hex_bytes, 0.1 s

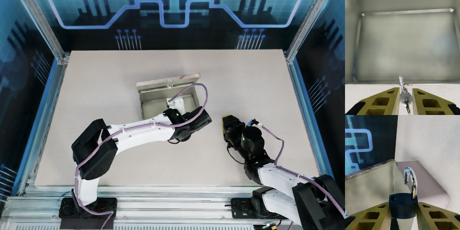R 188 842 463, -34 31 89, 14 95 -28, 23. L 1 849 463, -12 78 62, 99 2 17, 12. Camera 967, -1 86 50, 100 1 0

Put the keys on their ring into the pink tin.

800800800800800800FFF81E8028877F680C805FFF
